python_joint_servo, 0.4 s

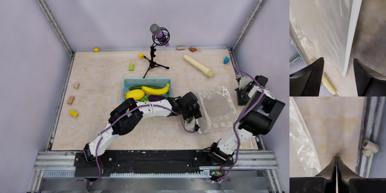R joints -35 102 60 -24 -8 -36, 311 -516 21, 41 -11 -90, 3 -99 14, 0. L joints -64 133 100 -15 10 102, 271 -242 42, 12 -66 -74, -12 73 -67, 51. Camera -159 13 964, 48 3 -87, 0 -100 -3
right.servo_j([-0.611, 1.772, 1.050, -0.410, -0.143, -0.636])
right.gripper.move(0.000)
left.servo_j([-1.124, 2.325, 1.739, -0.257, 0.181, 1.788])
left.gripper.move(0.051)

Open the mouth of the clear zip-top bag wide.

right.servo_j([-0.626, 1.787, 1.058, -0.389, -0.122, -0.649])
left.servo_j([-1.114, 2.343, 1.769, -0.304, 0.204, 1.808])
left.gripper.move(0.050)
